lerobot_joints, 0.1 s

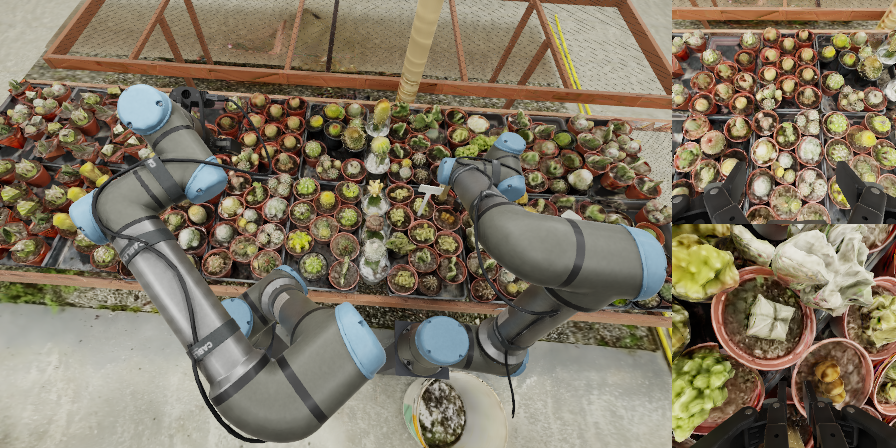R joints -94 -103 -112 -61 98 132, 473 -404 790, -13 14 -98, -67 72 19, 20. L joints -46 -54 -110 -85 72 39, 376 329 1133, 49 1 -87, 1 -100 0, 88. Camera -134 4 1767, 46 2 -89, 7 -100 2
{"right_j1.pos": -94.4, "right_j2.pos": -103.1, "right_j3.pos": -112.2, "right_j4.pos": -61.3, "right_j5.pos": 97.6, "right_j6.pos": 132.2, "right_grip.pos": 22, "left_j1.pos": -45.9, "left_j2.pos": -53.9, "left_j3.pos": -109.8, "left_j4.pos": -84.9, "left_j5.pos": 71.9, "left_j6.pos": 39.5, "left_grip.pos": 100}

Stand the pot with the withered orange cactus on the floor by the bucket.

{"right_j1.pos": -94.4, "right_j2.pos": -103.4, "right_j3.pos": -112.6, "right_j4.pos": -60.8, "right_j5.pos": 97.7, "right_j6.pos": 132.3, "right_grip.pos": 23, "left_j1.pos": -45.9, "left_j2.pos": -53.9, "left_j3.pos": -109.8, "left_j4.pos": -84.9, "left_j5.pos": 71.9, "left_j6.pos": 39.5, "left_grip.pos": 100}
